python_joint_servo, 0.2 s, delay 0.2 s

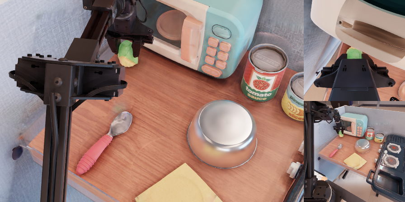R joints 26 47 -32 -1 67 6, 424 207 45, 10 3 -99, 34 -94 0, 31. Camera 1 -125 613, 49 32 -81, 55 -84 0
arm.servo_j([0.462, 0.813, -0.556, -0.024, 1.174, 0.098])
arm.gripper.move(0.031)

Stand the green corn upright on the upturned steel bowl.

arm.servo_j([0.334, 0.498, -0.229, -0.008, 1.155, -0.039])
arm.gripper.move(0.020)
